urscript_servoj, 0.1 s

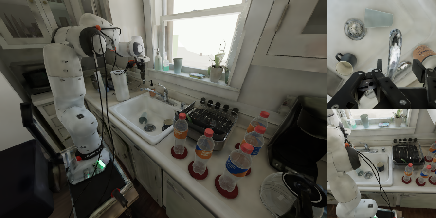R joints 8 10 19 -101 -8 112 69, 564 254 220, 6 -6 -100, 63 78 -1, 51. Camera 0 -594 563, 58 61 -54, 73 -69 0
servoj([0.1402, 0.1705, 0.3337, -1.7605, -0.1377, 1.9527, 1.2070])
rq_move(101)

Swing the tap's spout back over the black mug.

servoj([0.1474, 0.2141, 0.3316, -1.8337, -0.1694, 2.0732, 1.2643])
rq_move(99)
